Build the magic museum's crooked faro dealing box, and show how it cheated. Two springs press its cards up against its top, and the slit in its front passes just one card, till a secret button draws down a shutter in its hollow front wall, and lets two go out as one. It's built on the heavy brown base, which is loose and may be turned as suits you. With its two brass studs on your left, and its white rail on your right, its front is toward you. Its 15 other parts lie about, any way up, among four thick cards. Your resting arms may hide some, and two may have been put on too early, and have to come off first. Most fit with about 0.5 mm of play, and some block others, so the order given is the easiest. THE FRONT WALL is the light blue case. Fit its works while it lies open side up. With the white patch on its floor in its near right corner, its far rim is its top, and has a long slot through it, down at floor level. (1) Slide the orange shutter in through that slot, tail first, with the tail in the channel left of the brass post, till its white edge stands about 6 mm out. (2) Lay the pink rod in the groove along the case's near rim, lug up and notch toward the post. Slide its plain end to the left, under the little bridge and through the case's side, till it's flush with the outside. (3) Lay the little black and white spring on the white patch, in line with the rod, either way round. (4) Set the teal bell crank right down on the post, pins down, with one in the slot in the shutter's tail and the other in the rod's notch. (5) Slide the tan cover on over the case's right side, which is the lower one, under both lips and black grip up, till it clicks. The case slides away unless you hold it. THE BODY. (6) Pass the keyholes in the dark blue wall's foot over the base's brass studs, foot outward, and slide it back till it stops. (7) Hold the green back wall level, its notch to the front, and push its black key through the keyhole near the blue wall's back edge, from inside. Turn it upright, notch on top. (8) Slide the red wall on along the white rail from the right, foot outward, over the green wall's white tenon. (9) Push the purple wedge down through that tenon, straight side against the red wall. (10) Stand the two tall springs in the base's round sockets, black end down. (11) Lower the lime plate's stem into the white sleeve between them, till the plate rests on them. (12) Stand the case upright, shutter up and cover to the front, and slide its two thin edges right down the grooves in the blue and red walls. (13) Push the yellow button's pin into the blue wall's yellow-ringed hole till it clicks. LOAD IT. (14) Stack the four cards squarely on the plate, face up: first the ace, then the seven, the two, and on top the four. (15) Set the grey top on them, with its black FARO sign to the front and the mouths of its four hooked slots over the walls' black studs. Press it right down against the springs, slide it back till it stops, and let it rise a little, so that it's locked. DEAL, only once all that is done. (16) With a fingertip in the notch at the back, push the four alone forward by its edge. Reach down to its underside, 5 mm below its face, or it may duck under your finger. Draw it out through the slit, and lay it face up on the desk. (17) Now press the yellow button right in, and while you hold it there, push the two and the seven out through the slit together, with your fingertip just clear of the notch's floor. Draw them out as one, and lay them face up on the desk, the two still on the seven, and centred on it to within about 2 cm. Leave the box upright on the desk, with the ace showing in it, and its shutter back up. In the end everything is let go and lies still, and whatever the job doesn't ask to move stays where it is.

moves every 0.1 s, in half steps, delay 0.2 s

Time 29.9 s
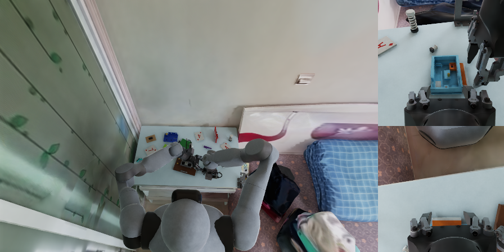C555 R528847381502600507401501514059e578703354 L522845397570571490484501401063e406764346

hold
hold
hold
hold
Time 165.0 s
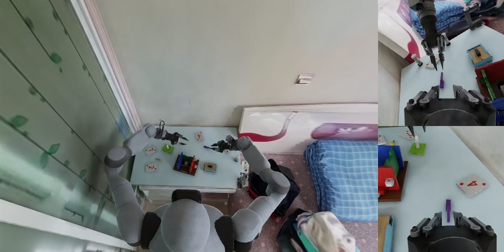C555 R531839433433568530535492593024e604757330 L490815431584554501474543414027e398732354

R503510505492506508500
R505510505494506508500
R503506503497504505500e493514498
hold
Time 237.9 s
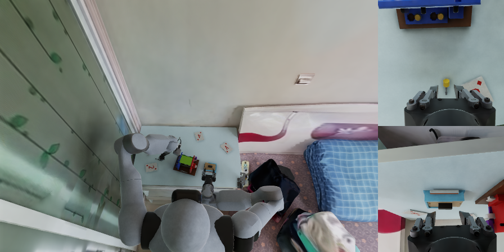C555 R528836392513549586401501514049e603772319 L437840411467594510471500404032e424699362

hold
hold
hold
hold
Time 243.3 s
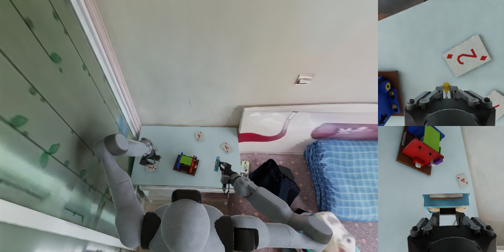C555 R543813390473564572521430569032e629747276 L436839407518597515408511538013e408687352

R494494510493528524490 L497500505497536495490e495516505
R492496508491530525490 L495500503497536495490e495518505
R490496511491530523490 L499498504497534495490
R493492512491530514490 L499498506497536495490
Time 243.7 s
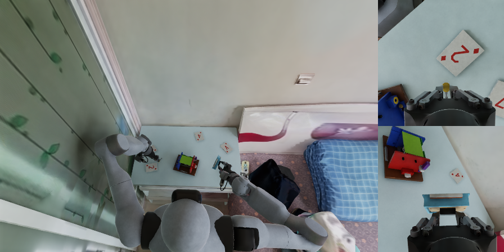C555 R541814391477565573552445565032e628749282 L436839406526597504425517564013e409690354

R481492509491528514490 L499500504496536493490
R469488509491530514490 L495500505498536492490
R461488507491532514490 L495500505498536492490
R450486506493530514490 L497500505498536492490
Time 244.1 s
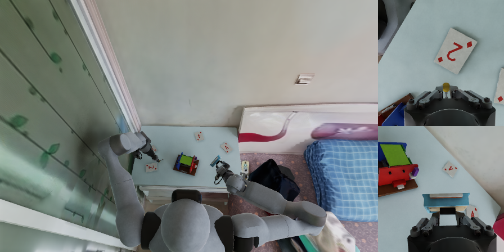C555 R539814392486569571571456556032e627744296 L436838405531595494444523580013e410694356

R446486505493530514490 L497502505498536492490
R439488504492532516490e445542589 L497502503498536492490
R435490503492534516490e437528597 L497502503498536490490
R433490506493532514490 L499500504500536490490
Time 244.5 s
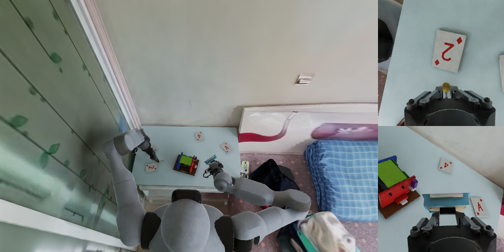C555 R528814391496573568587469539032e617752313 L436838404534593483469528591013e412700358

R426492501491532514490 L499500506500536490490
R428494501491532514490e417494598 L501500504497534488490
R424498500492530516490e417406627 L501502506499534488490
R459490510498518507490 L501502506500520492490
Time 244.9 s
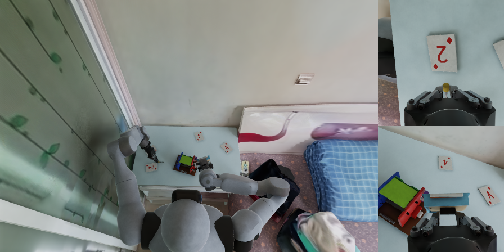C555 R511814389504580560598484515032e600754334 L436838403536588470500532595013e414708361

R462490511499518502490 L502500508500520492490
R444504497492528510490e412416579 L500498502498528490490
R448492506499518506490 L501502506499522494490
R457494510499518504490 L504502507499516494490
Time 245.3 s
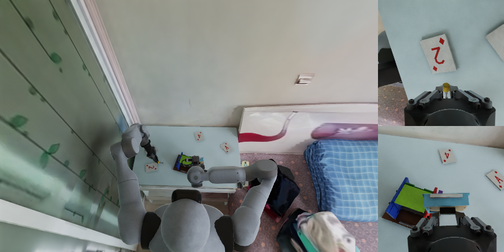C555 R502815388508583555599490501032e588742349 L435837402536586463517533593013e415714362

R448504498494524508490e427460538 L503500503499516494490e498536500
R445498503496522509490e428460534 L503502503499516494490e496534499
R474494510499510504490 L506500507501508494490
R479498507499508502490 L504502507
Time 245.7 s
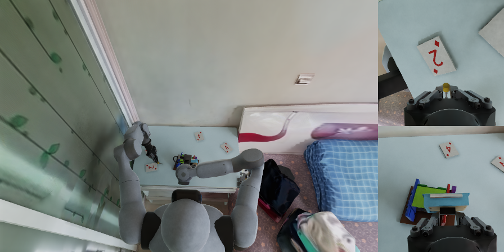C555 R492816387512585551599494486032e573734358 L435837402534583457530534589013e416721362

R474500502499512504490e460470514
R467500500497510505490e456460515
R479494507500508502490
R483496506500508502490
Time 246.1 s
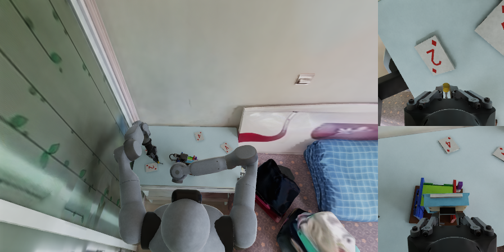C555 R487816387514587547598496479032e566729360 L435838402534583457530534589013e416723362

R486498501e477474506
R484500502499504502490e479468505
R487494507500504502490
R487496505501506504490
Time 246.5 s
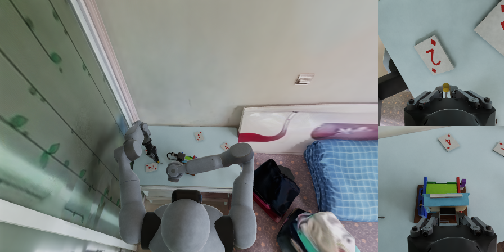C555 R484817387515588546597497475032e561726362 L436838402535583457530533589013e416723362

R486498501
R492498500 Le489504496
R496498501 Le489504496
R499496502
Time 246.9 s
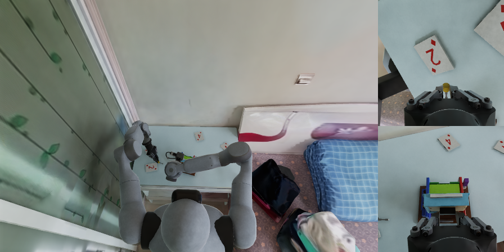C555 R482817387515588546596498473032e559725362 L435837403534584457531533589013e415723362

R499496502
R498496500 L495502497
R498496500
hold
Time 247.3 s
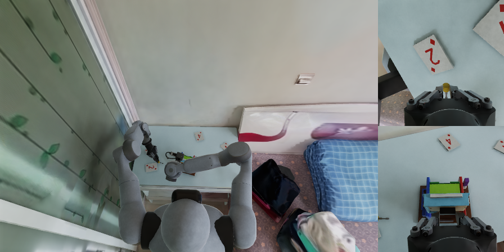C555 R482817387515588546596498472032e559725362 L436838403535584457530533589013e414723362

hold
hold
hold
hold
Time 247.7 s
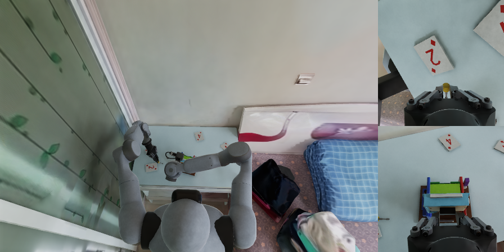C555 R482817387515588546596498473032e559725362 L435838402535584457530533589013e414723362

R500504500
R500510498
R501510498
R499512496
R499512496
R499512494502500500490e490494502
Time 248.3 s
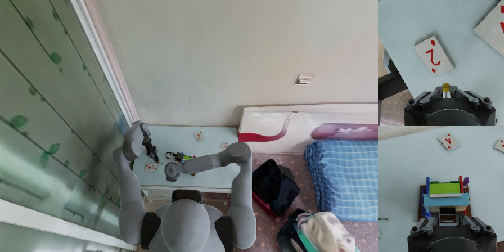C555 R482818387515588546596498472032e558725362 L435838402535584457530533589013e414723362

R497512497e490494502
R497510497
R498510500
R498510499
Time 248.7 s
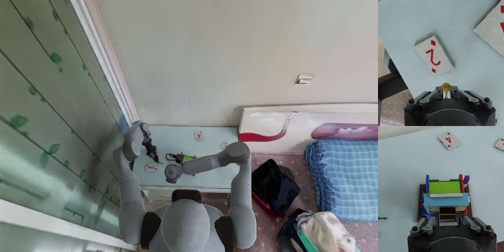C555 R482820387515587547596498472032e557725362 L435838402535584457530533589013e414723362

R498510499
R498508499
R498510499
R498514499
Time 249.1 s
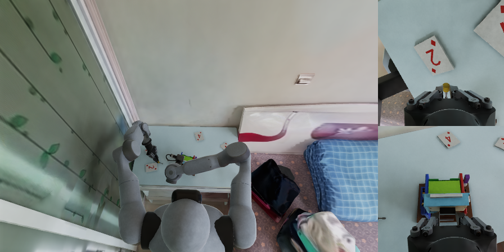C555 R482821387515587547596498472032e557726362 L435838402535584457530533589013e414723362

R498516499
R498516499
R498516499
R498514500
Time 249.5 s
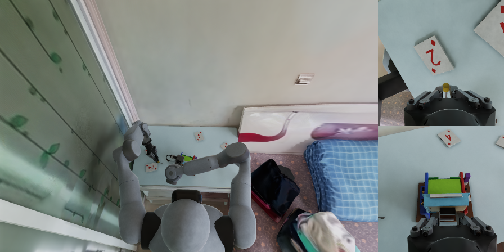C555 R482823387515587547596499472032e557727362 L435838402535584457530533589013e414723362

R498514500
R498516499
R498516499
R498514500
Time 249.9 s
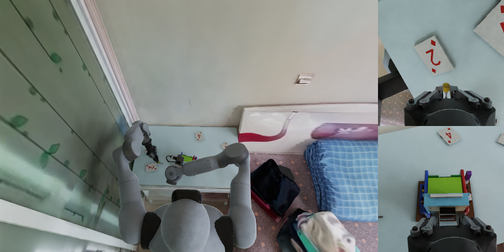C555 R482826387515587547596499472032e556728362 L435838402535584457530533589013e414723362

R498514500
R498514499
R498514499
R498516500
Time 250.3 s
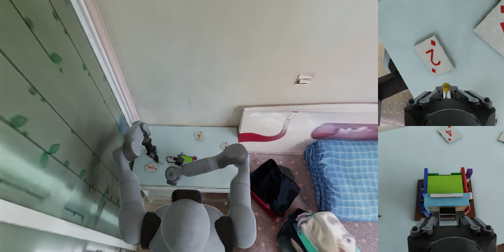C555 R482829387515587547596498472032e556730362 L435838402535584457530533589013e414723362

R498516500
R498514499
R498514499
R498514500e501518498
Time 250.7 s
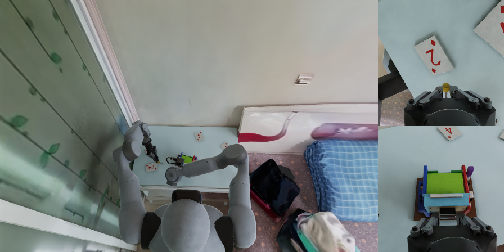C555 R482831387515587547596498472032e556732362 L435838402535584457530533589013e414723362

R498516500e501518498
R500516498
R500514500
R500514500
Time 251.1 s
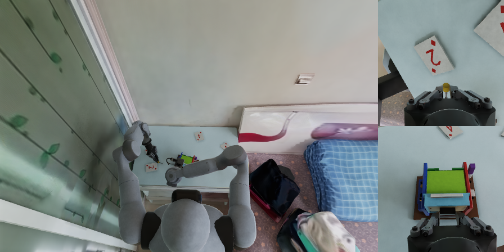C555 R482833387515587547596498472032e555734362 L435838402535584457530533589013e414723362

R498514500
R498514500
R498516500
R500516500
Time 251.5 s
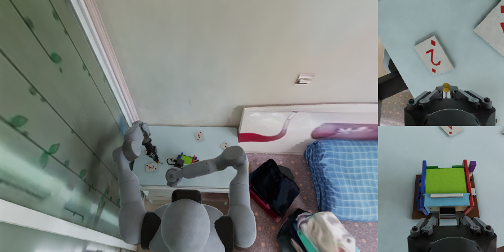C555 R482836387515587547596498472032e555735362 L435838402535584457530533589013e414723362

R500514500
R498510500
R498510500
R498508500
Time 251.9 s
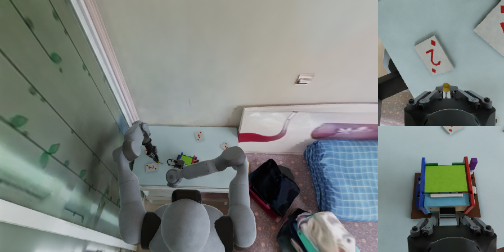C555 R482838387515587547596498472032e555737362 L435838402535584457530533589013e414723362

R498508500
R498506500
hold
hold
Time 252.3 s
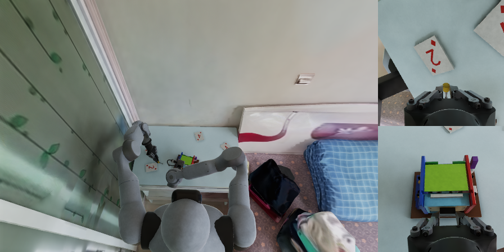C555 R482839387515587547596498472032e555737361 L435838402535584457530533589013e414723362

hold
R496502501 L510502500
R494502501 L518502500
R496502501500500500514 L524504498
R498502500498500500510 L525502500
R496488493498500500506 L525502502
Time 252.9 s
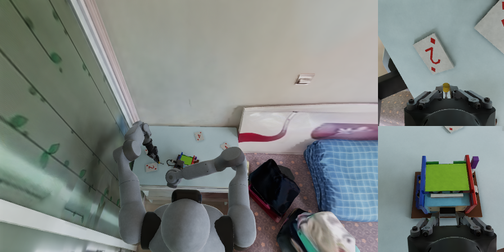C555 R482839387515587547596498472034e554737362 L438838402535583457530534589013e415723362

R494476483 L527502502
R501450487500496500500 L529502501
R509432494498490500500 L527500502
R514430499498490500500 L525500502
